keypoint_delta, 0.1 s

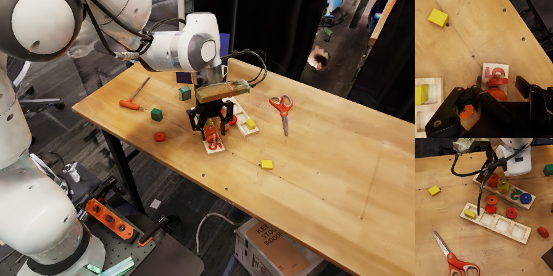R 18 650 588, 12 92 -37, -93 -3 -37, 58. Camera 698, 0 75 67, 100 0 0

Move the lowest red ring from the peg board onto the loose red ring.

R498509498507499504497502504
